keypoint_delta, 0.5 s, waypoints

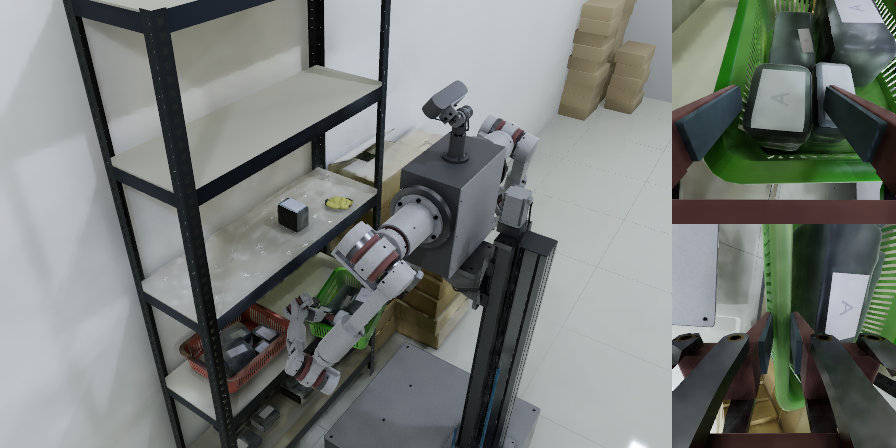R 191 1482 1667, -42 89 17, -82 -46 34, 14. L -48 1479 1591, 31 64 70, 91 0 -41, 69. Camera 1145, 0 56 83, 100 0 0

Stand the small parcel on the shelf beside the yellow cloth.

R500500500488493505512506495 L502506505452500522546499480
